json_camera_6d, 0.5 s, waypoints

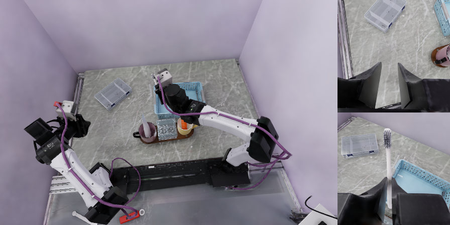R -44 -107 809, -51 -60 61, 84 -52 18, 9. L -370 42 755, 14 -54 83, 99 11 -9, 34. Camera 940, -2 -47 -88
{"right": {"position": [-0.044, -0.107, 0.809], "rotation": [-0.212, -0.604, -0.769, 0.835, -0.520, 0.178], "gripper": 0.009}, "left": {"position": [-0.370, 0.042, 0.755], "rotation": [0.039, -0.834, -0.550, 0.990, 0.108, -0.095], "gripper": 0.034}}

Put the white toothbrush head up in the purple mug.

{"right": {"position": [-0.074, -0.070, 0.773], "rotation": [-0.059, -0.522, -0.851, 0.849, -0.475, 0.232], "gripper": 0.000}, "left": {"position": [-0.370, 0.042, 0.755], "rotation": [0.038, -0.835, -0.549, 0.990, 0.107, -0.096], "gripper": 0.034}}
